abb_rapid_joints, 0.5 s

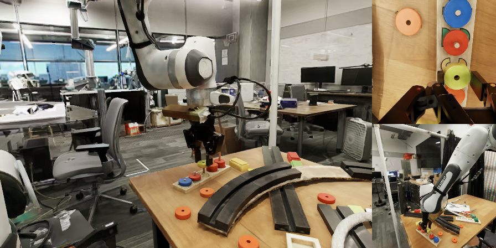R joints 17 19 1 -132 -3 151 14, 509 160 57, 0 -1 -100, -11 99 -1, 36. Camera 68 -301 305, 62 76 -21, 77 -64 -2
MoveAbsJ [16.6,18.5,0.9,-131.5,-2.8,151.0,13.6], vmax, fine, tool0;
g_MoveTo 35.5;

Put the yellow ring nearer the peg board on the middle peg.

MoveAbsJ [16.3,19.6,1.1,-130.5,-2.2,150.9,13.2], vmax, fine, tool0;
g_MoveTo 0.4;
